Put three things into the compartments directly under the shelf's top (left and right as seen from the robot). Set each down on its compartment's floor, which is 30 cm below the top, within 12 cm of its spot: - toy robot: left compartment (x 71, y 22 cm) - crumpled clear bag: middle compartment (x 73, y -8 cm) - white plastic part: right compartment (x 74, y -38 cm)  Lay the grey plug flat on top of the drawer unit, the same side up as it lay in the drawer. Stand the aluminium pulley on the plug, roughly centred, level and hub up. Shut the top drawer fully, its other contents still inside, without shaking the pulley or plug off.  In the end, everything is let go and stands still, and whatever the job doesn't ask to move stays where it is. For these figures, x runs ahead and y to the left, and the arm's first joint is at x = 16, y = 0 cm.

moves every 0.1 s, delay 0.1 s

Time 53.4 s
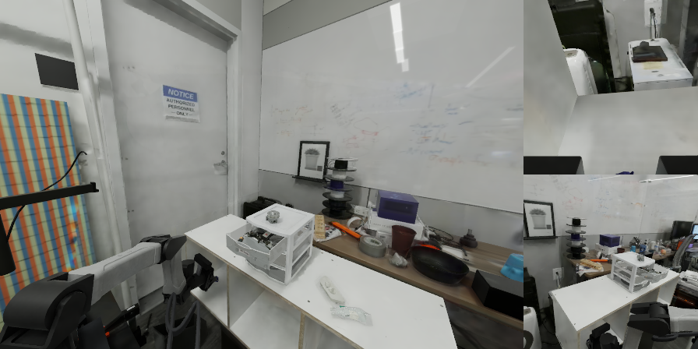C511 R445672444554527580580513441012

R498523486488497500490
R499517489491497499490
R499513491492497499518
R499512492493497499518
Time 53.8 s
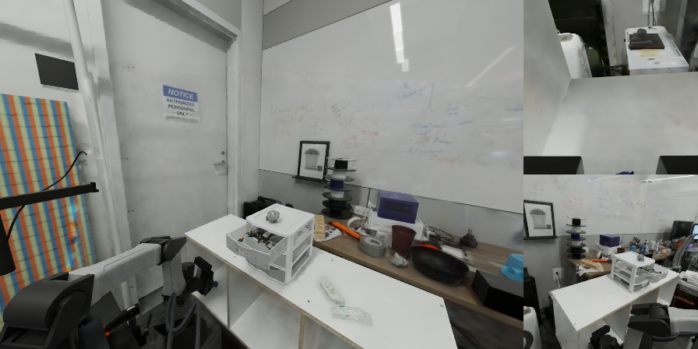C511 R445677441554532578580509441012

R499512492493497499517
R499512492493497499500
R499511493494498500500
R499509494495499500500
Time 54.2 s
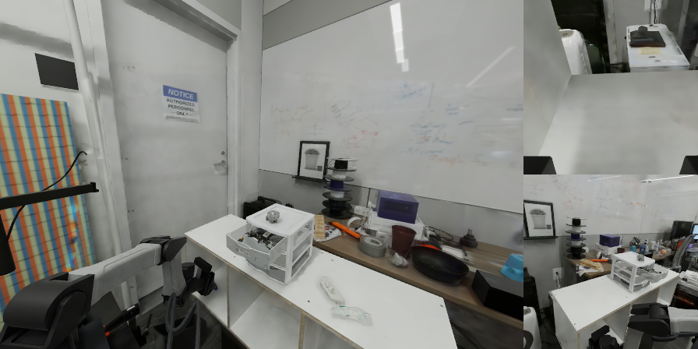C511 R445678440553534578581507442029

R499506495497499500500
R500504496
R500502497
R500501498
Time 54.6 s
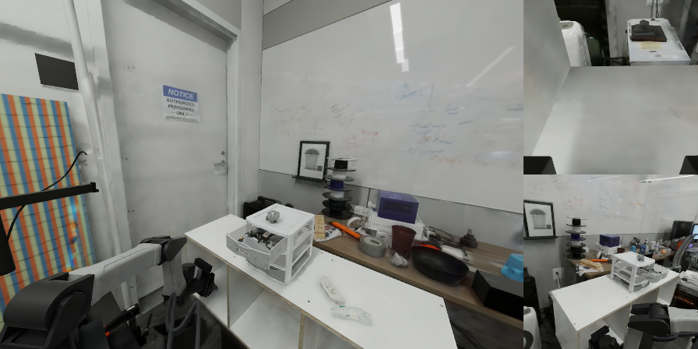C511 R445679439552537577582505443029

R500501498
R500501498
R500501498
hold
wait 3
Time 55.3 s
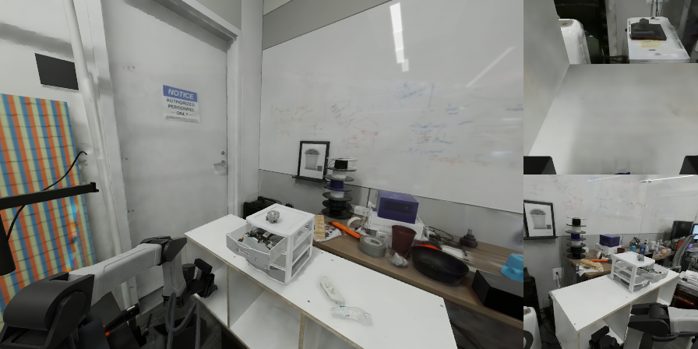C511 R445680439552537577582505443029

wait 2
R501491495502502500500
R501483488504503499500
R503480477501509498500
R505469481501515495500
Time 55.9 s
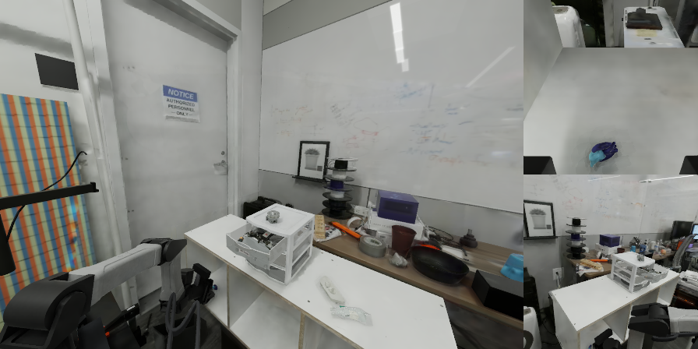C511 R444683431552541575582502442029

R506466477495523491500
R501463475492526488500
R497460476489524485471
R498459475486521484471
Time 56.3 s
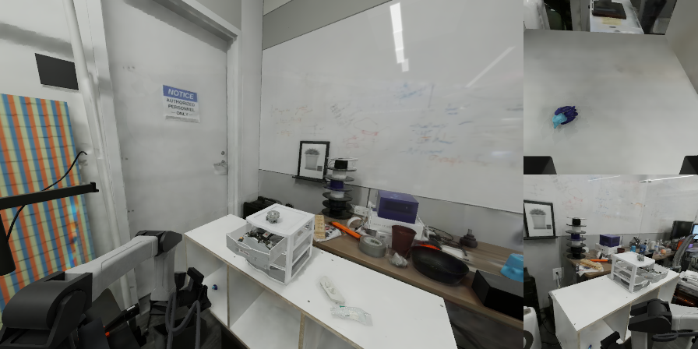C511 R445682418564545563573490433029

R501457468479517482484
R502456461473514480500
R501445458465507479500
R498434458459501478500
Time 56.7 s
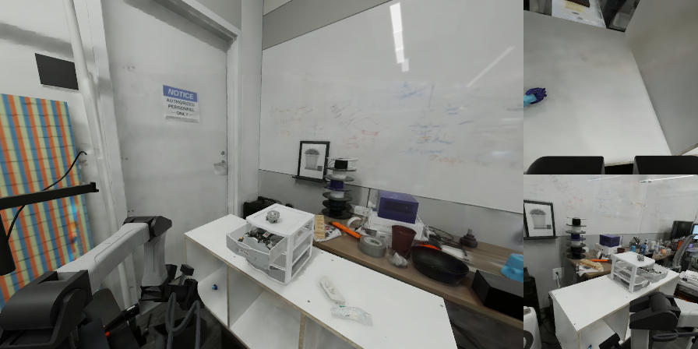C511 R442672405579547540559460430000

R498420465458495483500
R499410474460491487500
R502410484471491494500
R503414492481491498500
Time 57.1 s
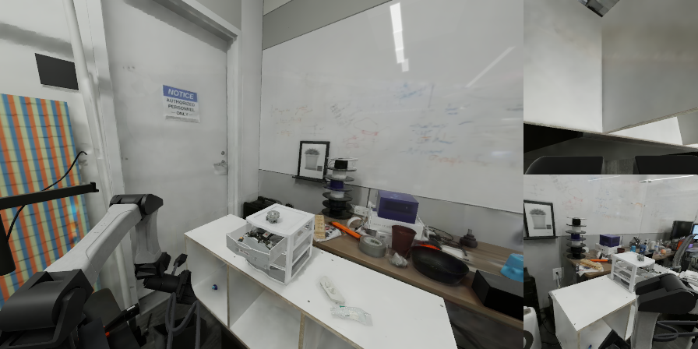C511 R441652393583550525555430455000

R503429496492493503500
R503442499498494506500
R505449498504495509500
R507450496509495511500
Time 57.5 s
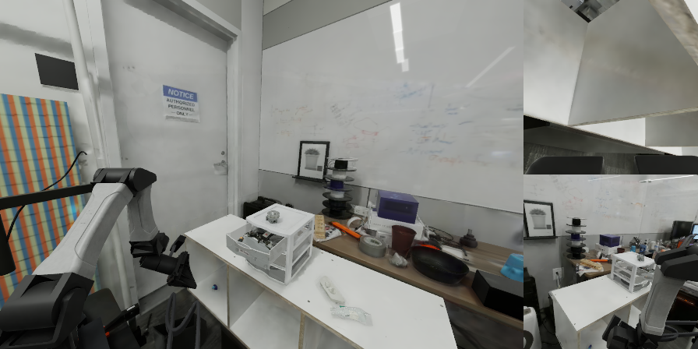C511 R443632389581554525559427466000

R508446493516495515500
R508443496523495517500
R512441489527494521500
R514440481528493523500
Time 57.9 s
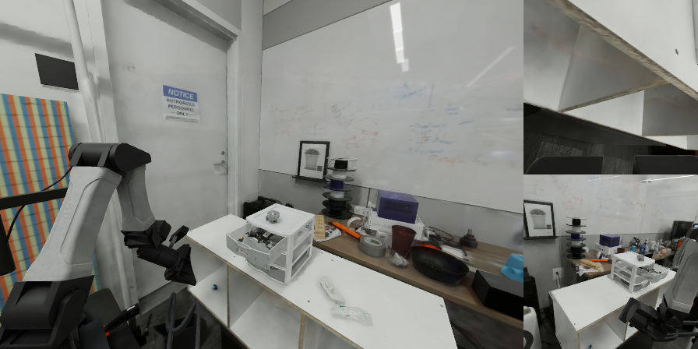C511 R447617377572562530569438462000

R518443474528493524500
R519446473527492524500
R525448479527492520500
R528452478523491518500
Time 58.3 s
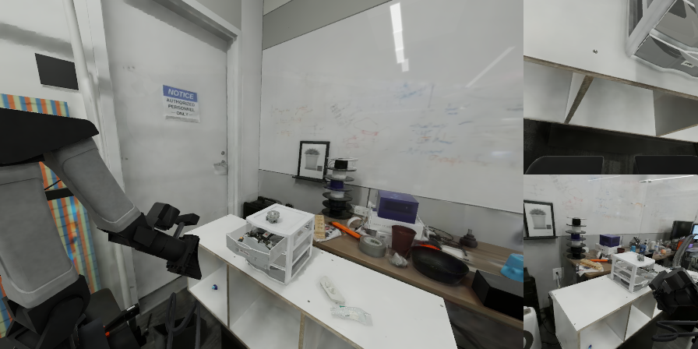C511 R458599364560565547577469444000

R526462482518491514500
R523469488514490512500
R526466499513491509500
R533460504514492506500
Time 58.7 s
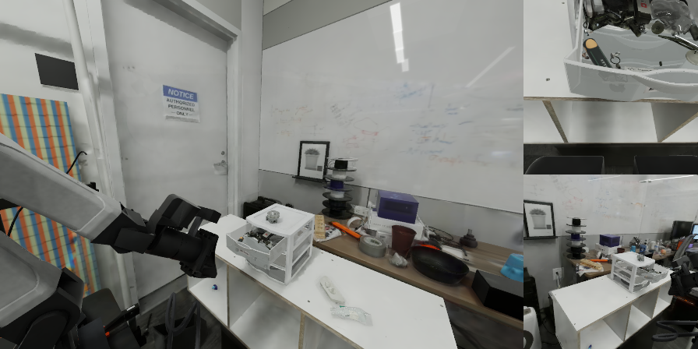C511 R471588353555562556576491436000

R535465508511496502500
R532473510507498500500
R524482518504499499500
R523485522503500498500
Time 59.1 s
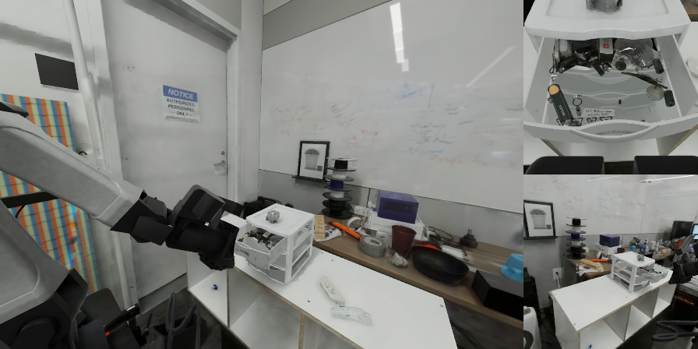C511 R483581353552559562576500435000

R523484527503500497500
R526482532503500496500
R530479534504501494500
R532478534504502493500
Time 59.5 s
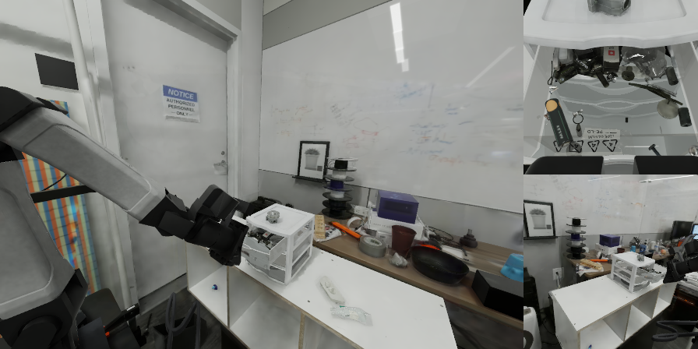C511 R486583359547562562578503438000

R533478533504503493500
R534478535504503493500
R534477535504503492500
R533477534504503492500
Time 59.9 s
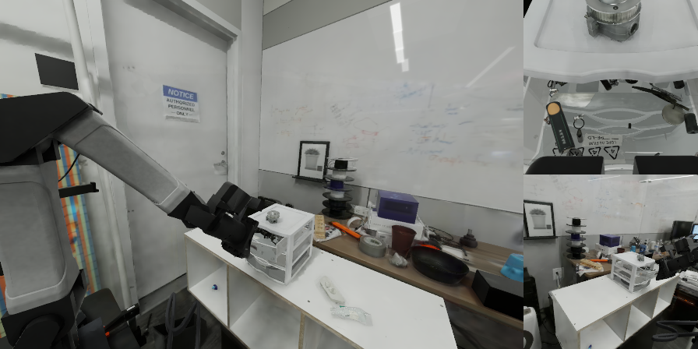C511 R492584367546563563579504439000

R528477528504503492500
R524477524504503492500
R522477520505503493500
R521477520505503493500
